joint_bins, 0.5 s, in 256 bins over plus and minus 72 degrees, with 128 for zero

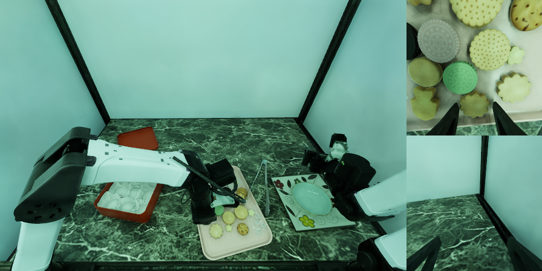R joints 4 89 9 72 15 3, 352 -434 123, 96 -24 -15, -24 -97 -2, 94. L joints -67 124 91 -51 2 16, 165 -2 22, 1 -12 -99, -99 -12 1, 51. Camera -87 1 580, 76 1 -65, 0 -100 -1

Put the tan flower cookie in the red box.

128 128 128 128 128 128 255 128 128 128 128 128 128 79
